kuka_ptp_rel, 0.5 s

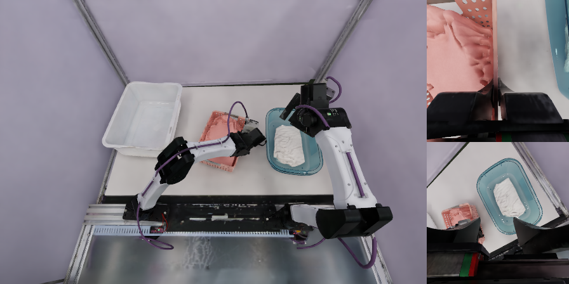R joints 6 76 84 -58 19 35, 328 -301 273, 65 -24 -72, -51 -84 -17, 85. L joints -59 131 103 -31 -31 -31, 336 -112 49, 67 -11 -74, -28 -95 -11, 4. Camera -106 -24 859, 49 6 -87, 6 -100 -3

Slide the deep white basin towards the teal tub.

L: PTP_REL {A1 0.59, A2 -3.04, A3 5.79, A4 -9.42, A5 0.38, A6 0.11}
L: GRIP(0.0)
